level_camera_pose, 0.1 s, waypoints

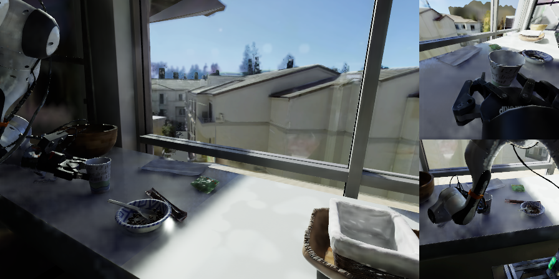R -413 308 776, 94 31 14, 15 -1 -99, 87. Camera 374, 0 22 98, 100 -2 0
R397577444594531514515499401087

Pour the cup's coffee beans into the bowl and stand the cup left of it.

R400581444593534515516500401087
